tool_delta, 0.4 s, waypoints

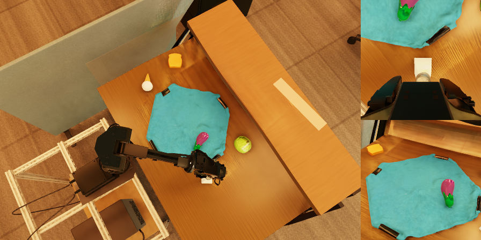R 94 890 71, -2 100 1, 100 2 0, 55. Camera 986, 0 96 28, 100 0 0

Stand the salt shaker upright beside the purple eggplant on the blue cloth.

R494506521500500501501
